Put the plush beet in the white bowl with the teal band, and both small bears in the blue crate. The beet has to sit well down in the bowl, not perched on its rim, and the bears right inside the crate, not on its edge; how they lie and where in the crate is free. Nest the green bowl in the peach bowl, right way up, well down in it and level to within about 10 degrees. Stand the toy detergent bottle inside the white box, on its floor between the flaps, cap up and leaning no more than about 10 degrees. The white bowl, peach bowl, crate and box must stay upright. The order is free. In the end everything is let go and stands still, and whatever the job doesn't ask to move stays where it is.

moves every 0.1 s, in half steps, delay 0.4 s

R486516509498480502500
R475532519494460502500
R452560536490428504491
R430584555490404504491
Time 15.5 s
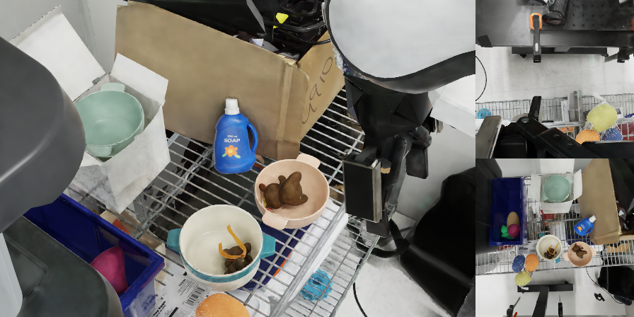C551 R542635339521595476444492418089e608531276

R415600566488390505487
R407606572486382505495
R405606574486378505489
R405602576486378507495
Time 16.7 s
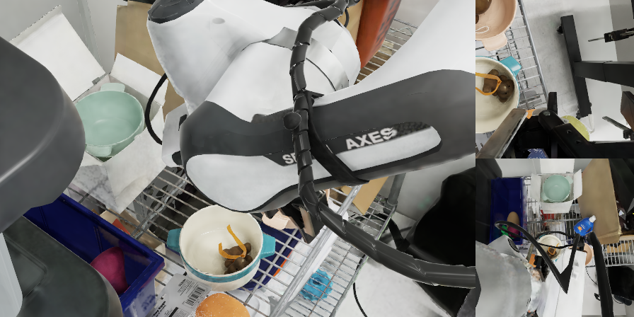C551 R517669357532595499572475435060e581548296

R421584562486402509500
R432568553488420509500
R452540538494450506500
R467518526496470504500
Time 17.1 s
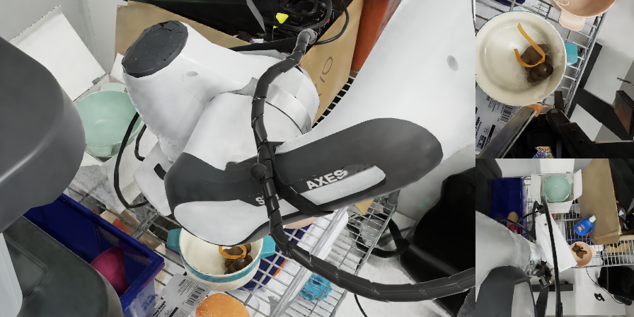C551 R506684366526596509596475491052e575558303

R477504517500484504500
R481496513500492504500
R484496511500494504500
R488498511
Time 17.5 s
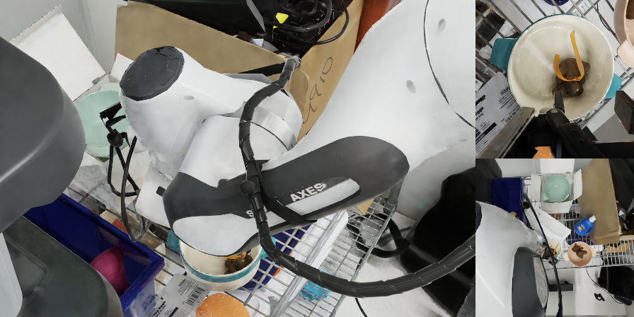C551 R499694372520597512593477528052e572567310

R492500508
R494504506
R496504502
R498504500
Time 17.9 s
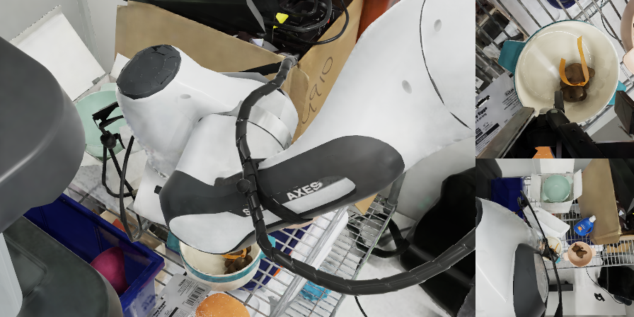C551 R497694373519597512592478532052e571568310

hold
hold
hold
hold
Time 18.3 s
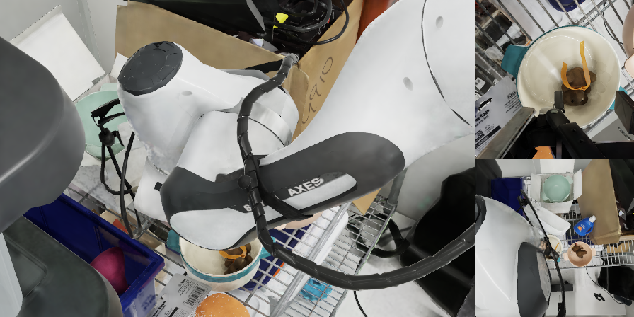C551 R496694374518598512592479533052e572569311

R510524502
R518550501
R524574505
R528584505
R524570505
R520558505
R516542507
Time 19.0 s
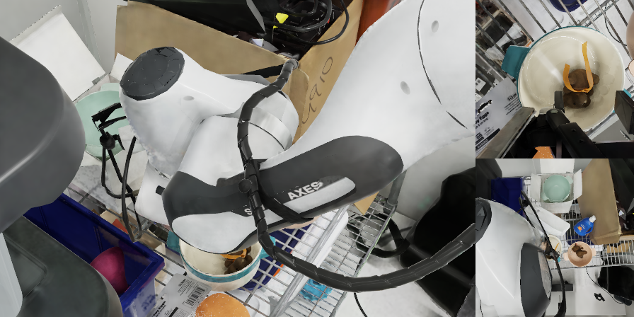C551 R497697374517598512592480534052e571570312

R512534507
R510528510
R508524510
R506522510
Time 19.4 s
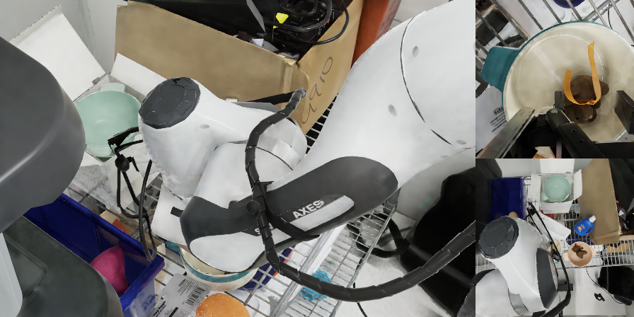C551 R500709374517598511591480535052e570575315

R506520510504504498500
R506520510504504498500
R506520510504504500500
R506516510504504500500
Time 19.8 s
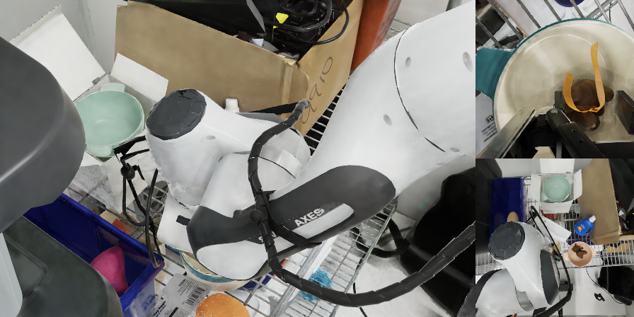C551 R501713374517598511591480535052e570578316

R506512510504504500500
R506506508504504498500
R506502508504504498500
R506502508504504498500
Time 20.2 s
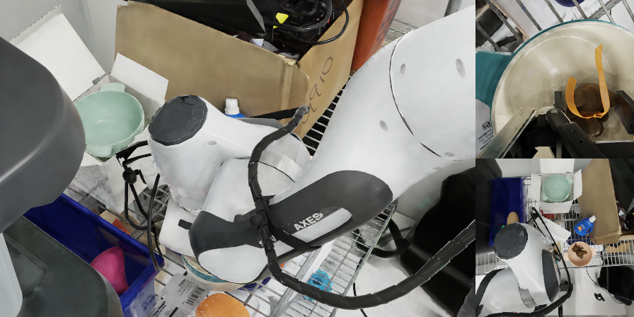C551 R501716375517598511591480536052e569579316

R506502508504504498500
R504502506504504498500
R502502502
R500500500
hold
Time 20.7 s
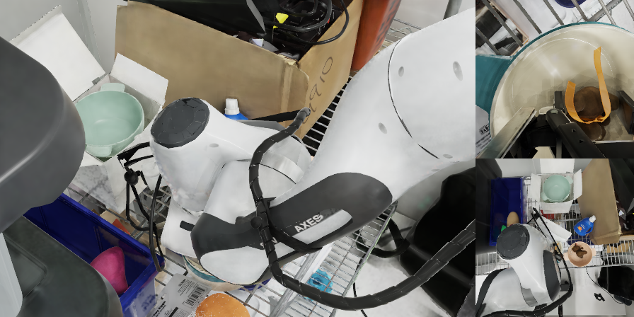C551 R501717375517598511591480535052e569580317

hold
hold
hold
R502500500500500500461
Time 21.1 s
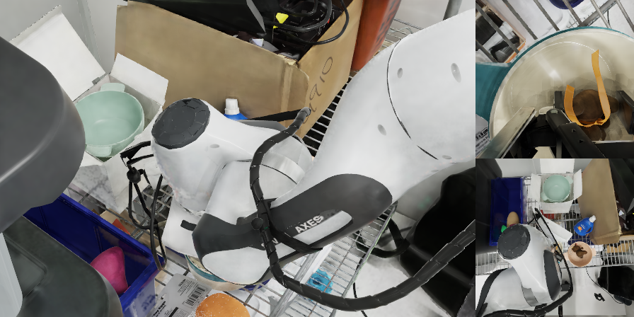C551 R502717376518598512592479534052e569580316

R502500500500500500461
R500500500500500500463
R500500498500500500473
R500500498500500500475
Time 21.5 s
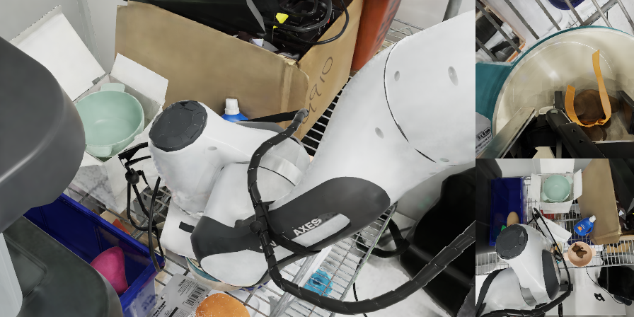C551 R502717376518598513592479534051e569580316

R500500498500500500476
R500500498500500500476
hold
hold
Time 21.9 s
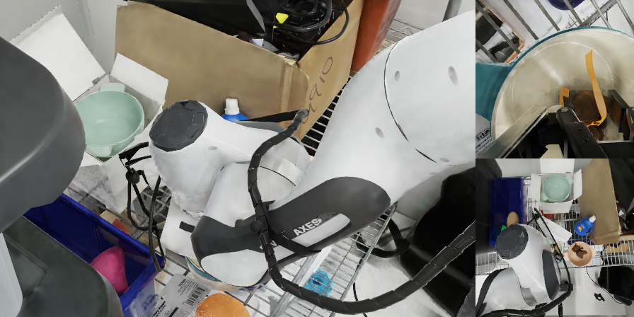C551 R502717376518598513592479534038e569580316

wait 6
R500472498
R498446498
R496398496
R496356490
R495328478
R494316466494500496490
R480330449486518507490
R465350438479536519490
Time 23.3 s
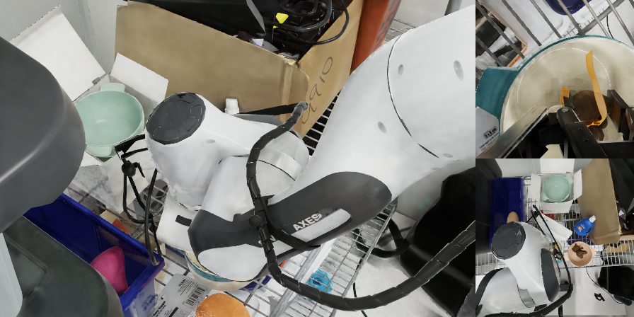C551 R500712377517597515592479533037e569577315

R445378432473550527490
R429400433471558531490
R409428442469560533490
R390448449470562535490
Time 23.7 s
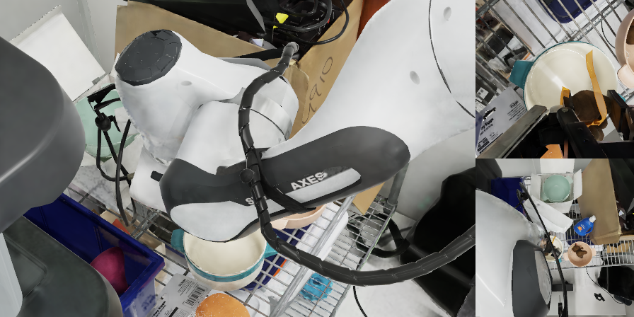C551 R494687376515598515594481529037e573567310

R372474462470562535490
R355494473470562537490
R341512483472564539490
R333522489472564541490
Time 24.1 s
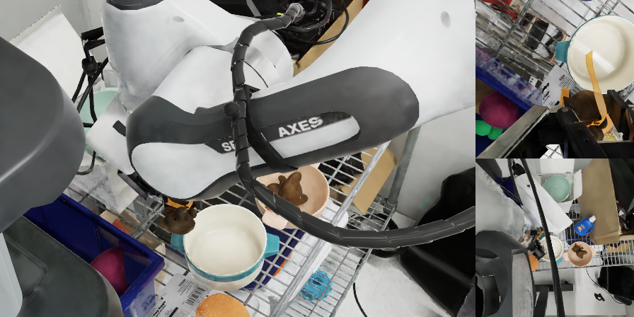C551 R482673368501600503600499503037e575562308

R347544491478552535490
R365562490481538529490
R395584491487524519490
R416598494489514513490
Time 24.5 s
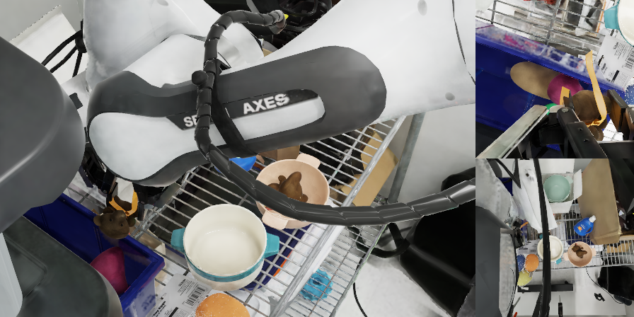C551 R463671364483598495595515471037e572567309

R432596497492508508490
R440590503494504508490
R452566506496504508490
R460546510498502506490
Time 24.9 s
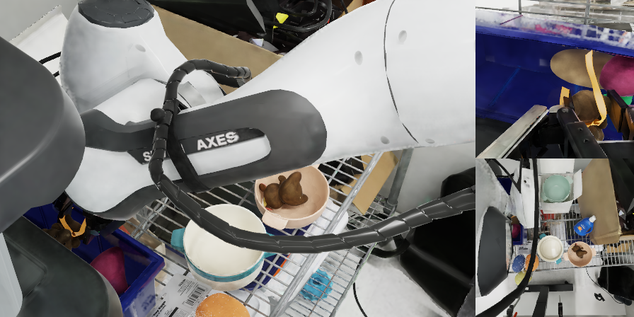C551 R447681361471596493586522453037e565579311

R470520511500502506490
R477502513
R483492513
R489490513
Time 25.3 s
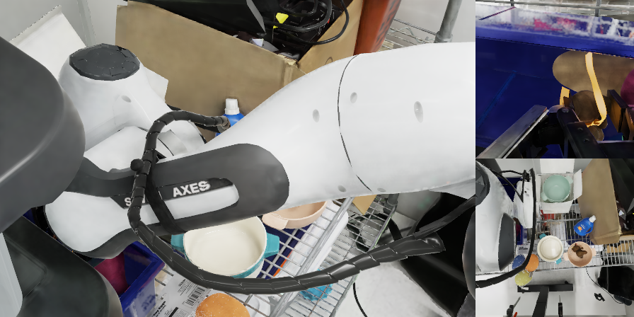C551 R441695358470595490585522451037e560592311

R490492510
R492494510
R494496506
R496500502
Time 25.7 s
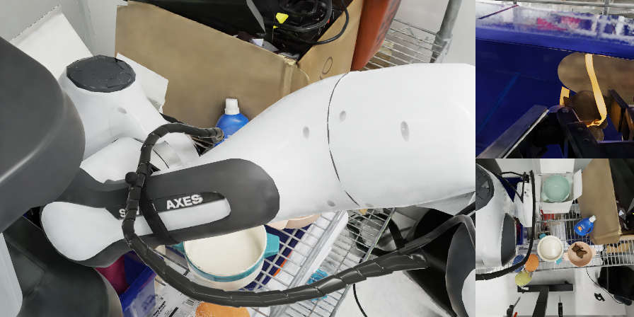C551 R439697359469595491584523451037e558596311

hold
hold
hold
hold
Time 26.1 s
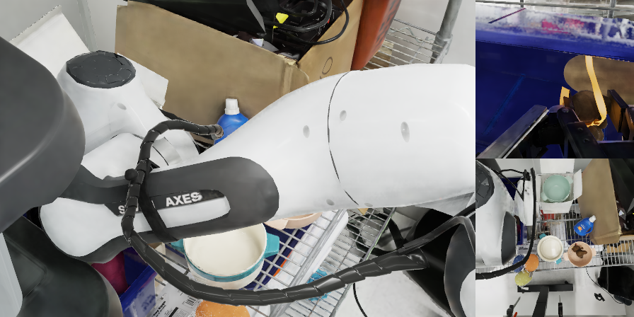C551 R438696360468594492584524451037e558597311

R502498500498498500515
R502498500498498500515
R502498500500498500515
R504500500500498498509
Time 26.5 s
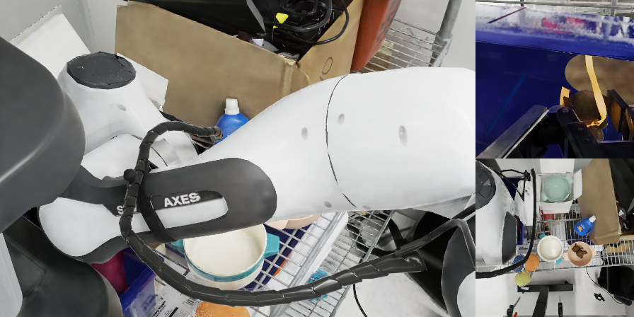C551 R438697360467594491583524450037e558597311

R504500500
R504500500
hold
hold
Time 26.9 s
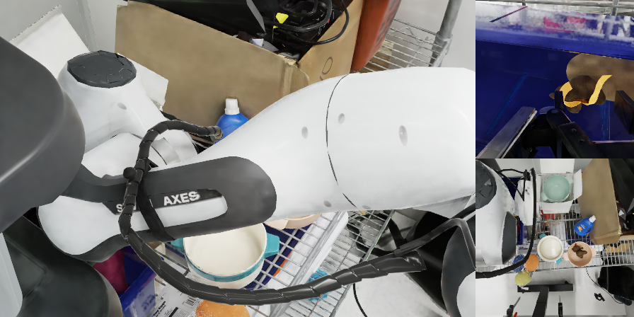C551 R438696360467594491583525450052e558597311

hold
hold
hold
hold
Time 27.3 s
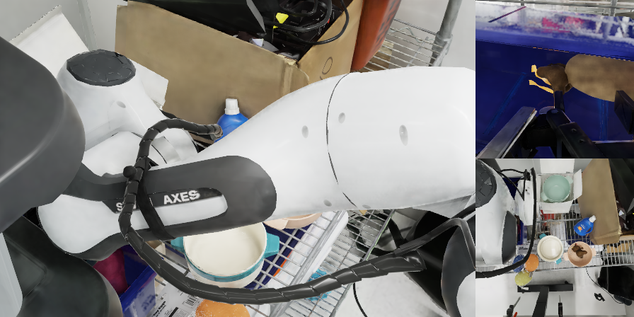C551 R438696360468594491584524451052e558597311

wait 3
R508480502
R514460505
R532426507
R552396506498502498500
R588408488491510478513
R617428465482518459514
R616458455482522455517
R600478455486522459507
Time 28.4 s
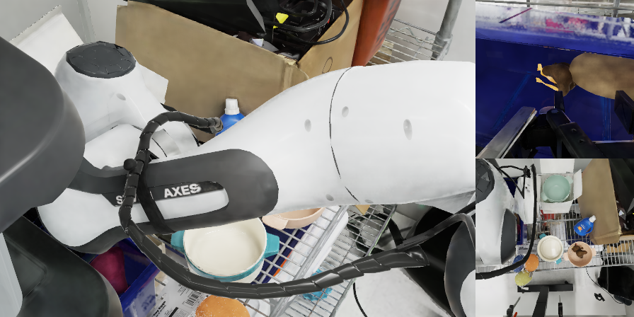C551 R438692362467594492583525450052e559595311

R569492467493518472506
R545500476497512482500
R529500485500508490500
R522496489502506492500
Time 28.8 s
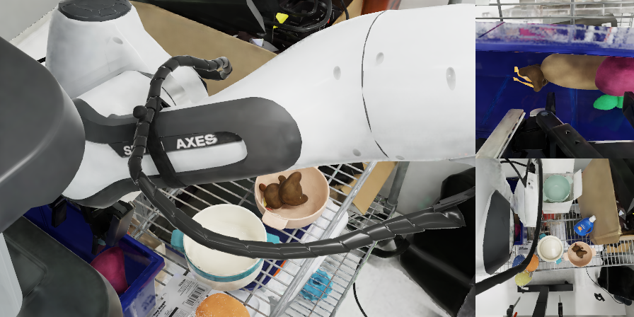C551 R450682360481597486583509445068e562585311

R520494491502506494500
R518492491502506494500
R516492491502504496500
R514494493
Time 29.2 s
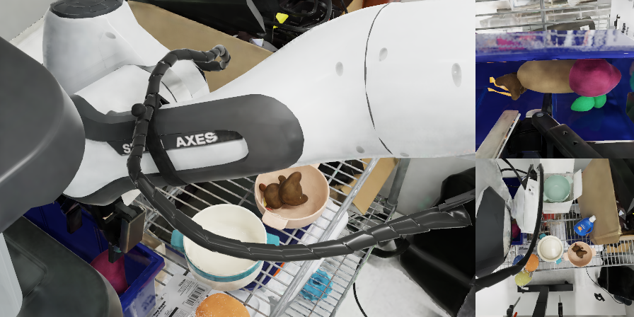C551 R455683358488598484581501442071e562583310

R512498495
R506502500
R502506502
R496506504
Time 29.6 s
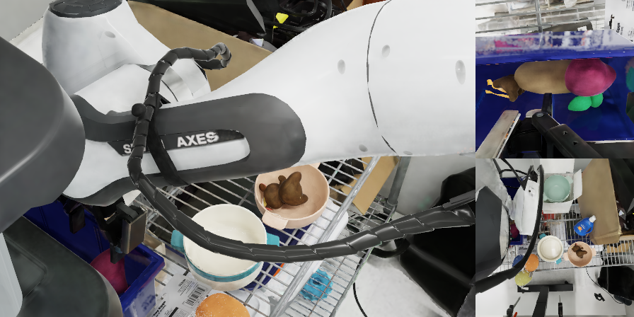C551 R456682357489598484580499440071e562581309

R494504504
R492502504
R490502504
R492502504
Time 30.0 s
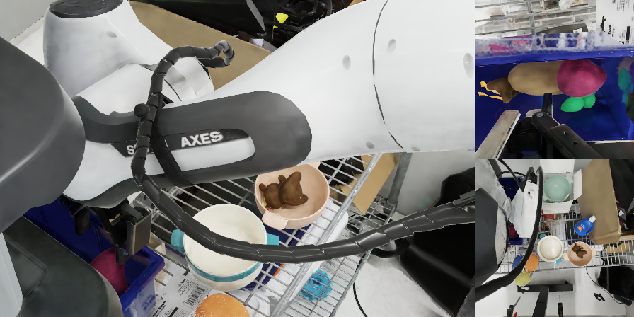C551 R458681356491598485580498440071e563579309

R494502502
R494504502
R496504500
R496504500
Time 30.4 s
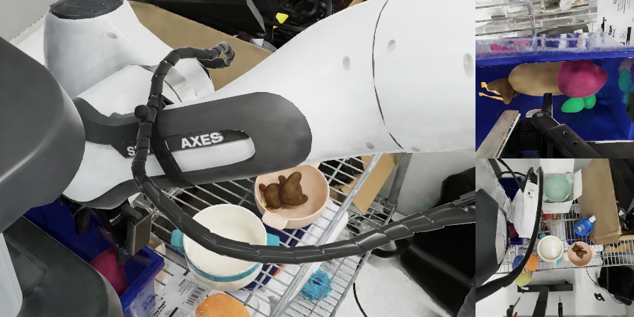C551 R458681356490598485580499440071e563579309

R496504500
R494532496
R492560490
R487584487
R487592485
R487574487
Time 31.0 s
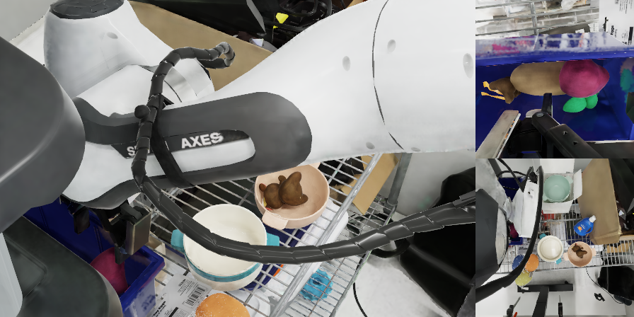C551 R457682357490598485580499439071e563580309

R480544499
R472516509
R467500518
R469502517
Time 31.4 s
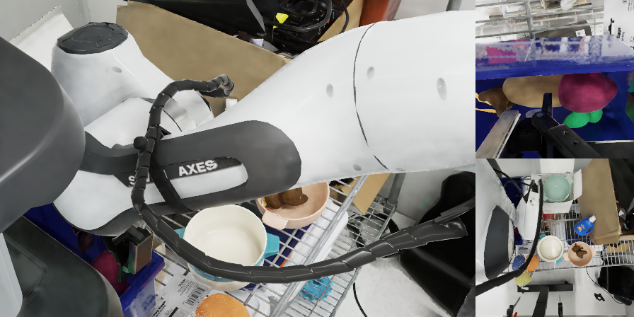C551 R457693355490598485580499439071e561584310

R477504513
R484506509
R490514504
R496518500
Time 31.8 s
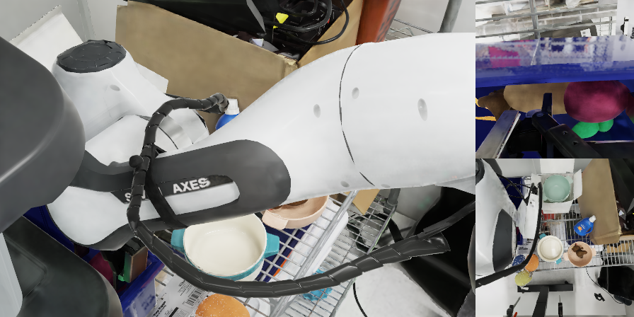C551 R454696356488598486580501439071e560589310

R498522498
R500516496
R500516496
R500516496
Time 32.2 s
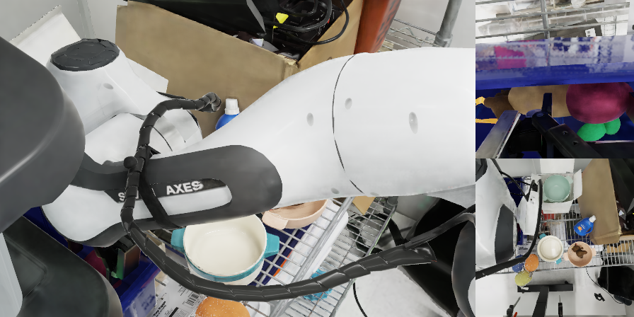C551 R452697357488598486579501439071e558593310

R500518496
R498518498
R496512500
R494506502
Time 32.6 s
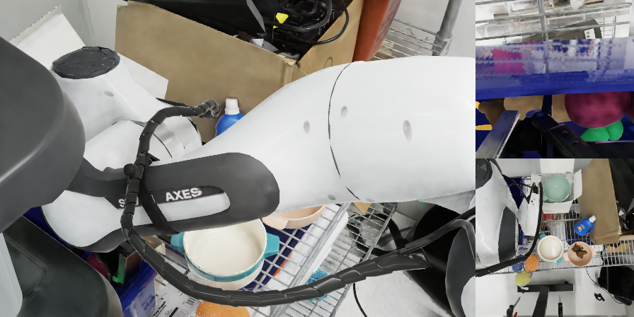C551 R452700357488598485579500439071e558595310

R494502504
R494500504
hold
hold
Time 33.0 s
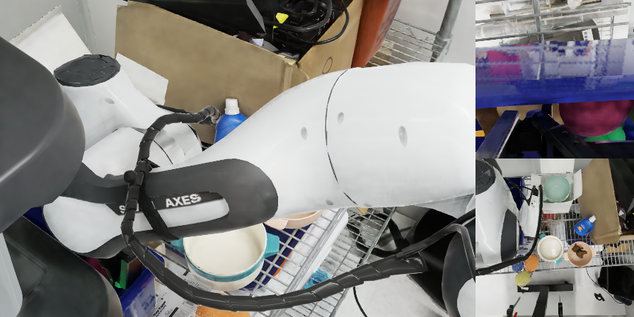C551 R453702356489598485579499439071e558596310

hold
R504500498
R504500498
R504498498
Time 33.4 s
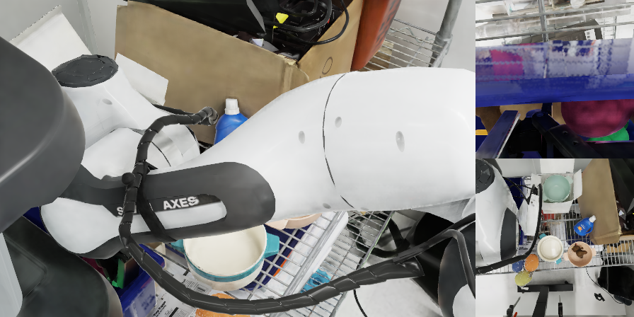C551 R452702357489598486580500439071e557597310

hold
hold
hold
R502498500500500500460
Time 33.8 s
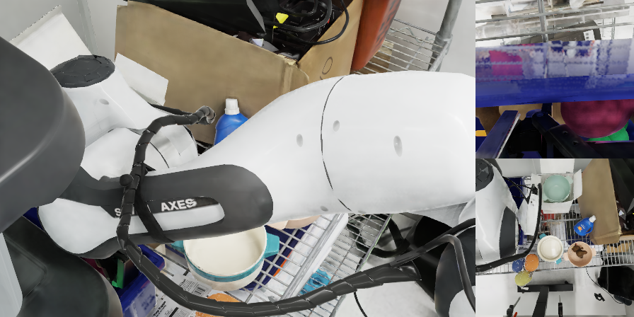C551 R452703356489598485580500440071e557598310

R502498500500500500460
R502498500500500500460
R502498498500500500460
R502498498500500500460
R502498498500500500460
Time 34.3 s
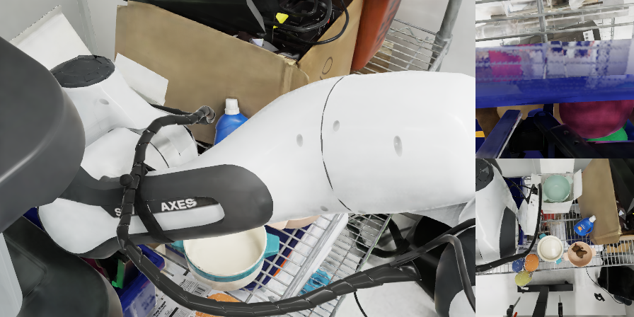C551 R452703356490598485580499440063e557598310

R502498498500500500460
hold
hold
hold
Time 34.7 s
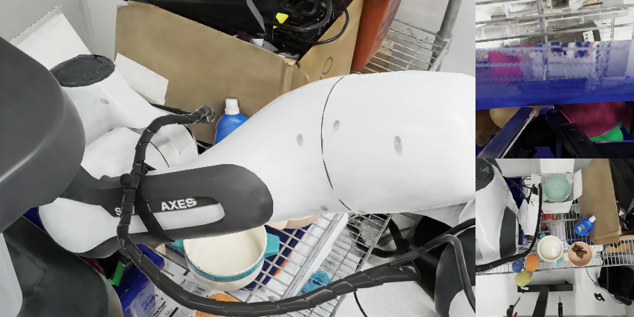C551 R452703357490598485580499440053e557598310

hold
hold
hold
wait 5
R502500500
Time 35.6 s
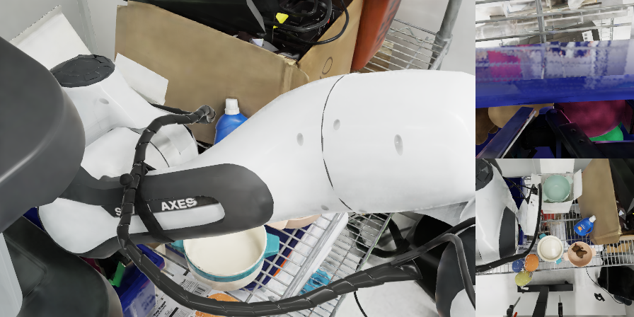C551 R452702356490598485580499440053e557597310

R504502498
R508486498
R512470499
R514438503
R514414507496502502490
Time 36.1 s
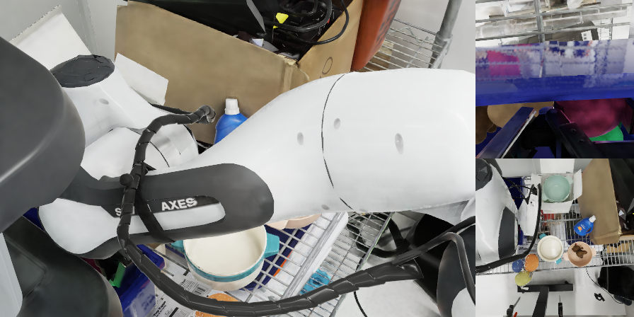C551 R452702356490598485580499440053e557597310

R514380507492502504490
R516358501488502507490
R542362506486508505490
R567376511484514505490
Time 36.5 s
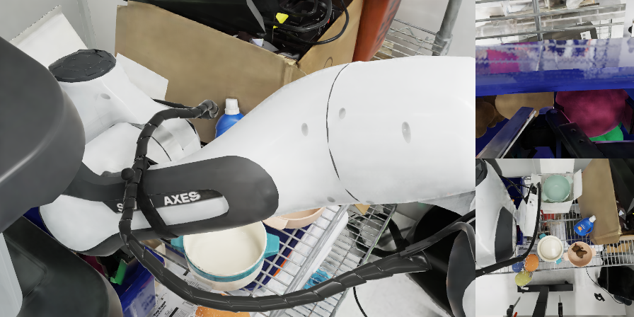C551 R453698356490599486580500440053e558592309

R605420521488524501490
R631458530490530498490
R644486534494536498490
R646500537496540498490
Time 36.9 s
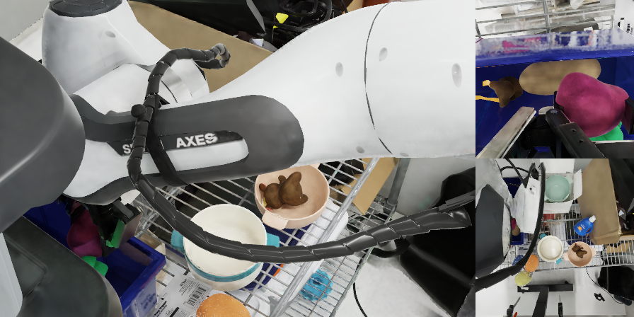C551 R455680360486598486578502438053e563581310

R636522536500544498490
R624538534500546500490
R595566524502544500490
R569586517502542500490
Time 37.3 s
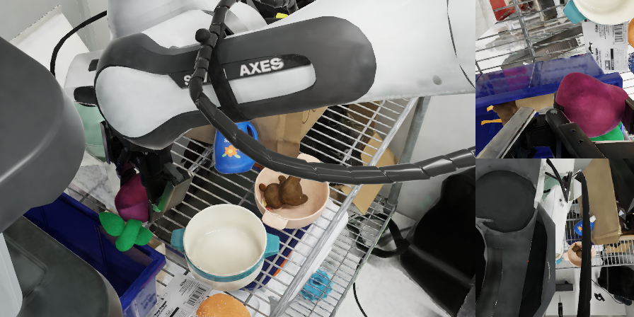C551 R473673367486598485569499427053e573567311

R536582508502534502490
R512570503500526504490
R490542502500516504490
R478522505500508504490
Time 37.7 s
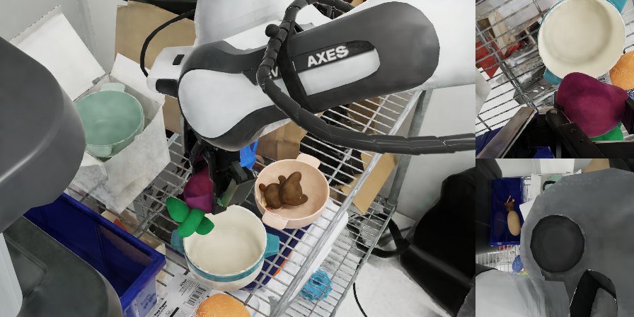C551 R493680375486598489551498414053e581560311

R472510507500504506490
R470504507500502506490
R470504507
R472506505
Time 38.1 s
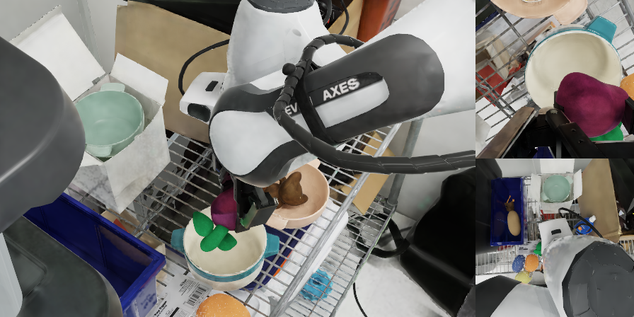C551 R500689375486599492540498408053e581560312

R474506505
R478506505
R484506507
R490504506
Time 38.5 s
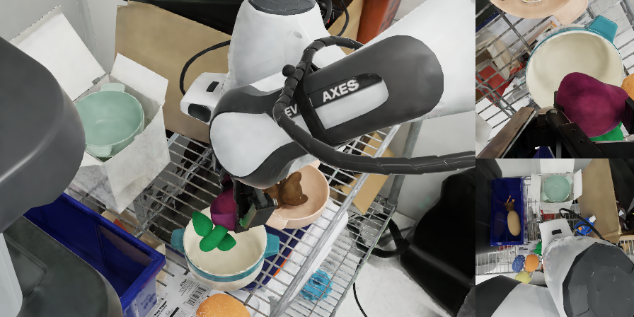C551 R499690375485599492539498408053e581560312

R496502506
hold
hold
R504498498
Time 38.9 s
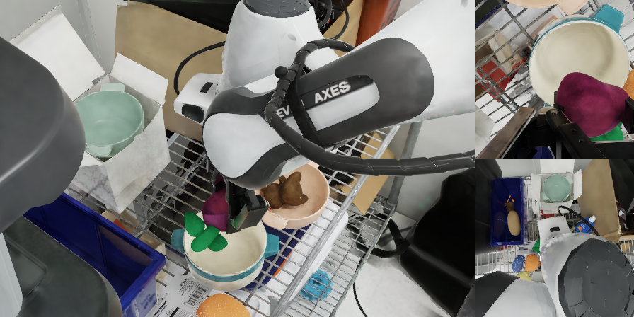C551 R496690375484598492539499408053e580561312

R506498498
R506498498
R506498498
R504498496
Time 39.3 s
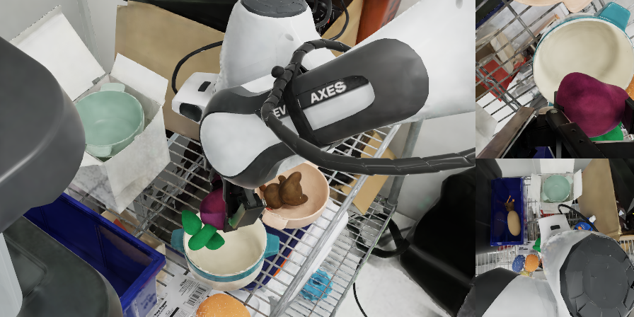C551 R496691376483598492538499408053e579562313

R504498496
R504498496
R514510497507500486490
R526522499515500473490
R532536501520502463490
R532544501524502459490
R524554505517504469490
